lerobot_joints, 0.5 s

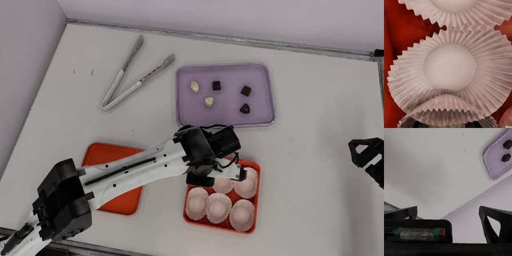R joints 0 71 52 -30 -7 33, 345 -376 175, 65 12 -75, 33 84 43, 90. L joints -54 142 122 -64 4 37, 283 -19 21, 0 -13 -99, -100 3 0, 32. Camera 131 -14 758, 36 7 -93, 15 -99 -1
{"right_j1.pos": 0.2, "right_j2.pos": 70.6, "right_j3.pos": 52.4, "right_j4.pos": -30.2, "right_j5.pos": -7.1, "right_j6.pos": 33.3, "right_grip.pos": 100, "left_j1.pos": -54.4, "left_j2.pos": 142.1, "left_j3.pos": 122.0, "left_j4.pos": -63.5, "left_j5.pos": 4.3, "left_j6.pos": 37.0, "left_grip.pos": 36}

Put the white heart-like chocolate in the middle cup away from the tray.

{"right_j1.pos": 0.2, "right_j2.pos": 70.6, "right_j3.pos": 52.4, "right_j4.pos": -30.2, "right_j5.pos": -7.1, "right_j6.pos": 33.3, "right_grip.pos": 100, "left_j1.pos": -50.5, "left_j2.pos": 137.8, "left_j3.pos": 136.7, "left_j4.pos": -75.4, "left_j5.pos": 3.8, "left_j6.pos": 28.0, "left_grip.pos": 36}
